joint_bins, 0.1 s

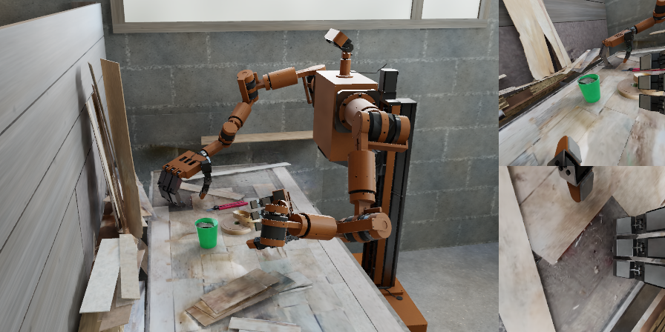R joints -14 86 -19 -61 -31 21 119, 602 -50 27, -29 -14 -95, -95 19 26, 63, tips -132 -47 136, -163 -117 128, -141 -146 123, -118 -174 117. L joints -98 -53 -118 86 -104 -136 -21, 410 438 110, 94 1 -35, 11 -95 29, 121, tips -132 37 143, -216 178 107, -191 209 105, -161 232 94. Camera 564 1836 851, -10 -93 -34, -99 11 0

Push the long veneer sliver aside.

127 132 129 133 128 127 128 139 128 128 128 128 128 128 128 128 128 128 128 128 128 128 128 128 128 128 128 255 128 128 128 128 128 128 128 128 128 128 128 128
